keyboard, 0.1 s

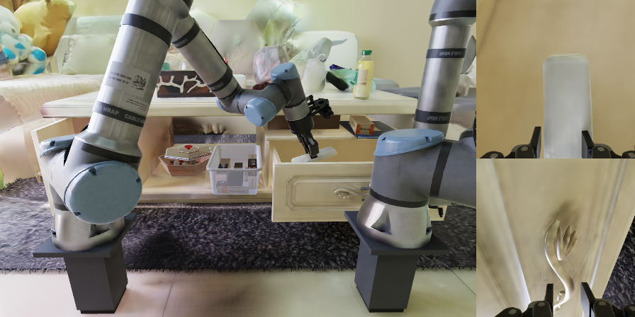R 377 382 762, -57 41 71, -1 86 -50, 30. L 244 307 912, 38 88 28, 20 21 -96, 39. Camera 493, 0 33 94, 100 1 0

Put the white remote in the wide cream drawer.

R> x1 L> d1 f28 k3 e2 j3 x39
